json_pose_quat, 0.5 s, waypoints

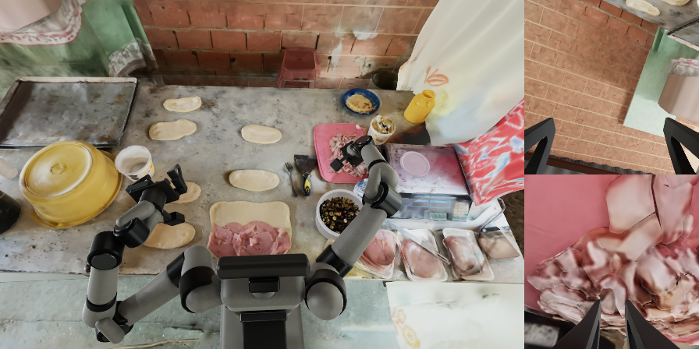R 545 -431 46, 15 -27 -95, 88 48 1, 19. L 275 255 445, 94 -1 -34, -11 94 -33, 89. Camera -133 16 1102, 51 -3 -86, -5 -100 1
{"right": {"position": [0.545, -0.431, 0.046], "rotation": [0.135, 0.505, 0.849, -0.077], "gripper": 0.019}, "left": {"position": [0.275, 0.255, 0.445], "rotation": [0.564, -0.140, 0.807, -0.104], "gripper": 0.089}}

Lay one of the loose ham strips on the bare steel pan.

{"right": {"position": [0.546, -0.435, 0.038], "rotation": [0.133, 0.505, 0.849, -0.081], "gripper": 0.020}}
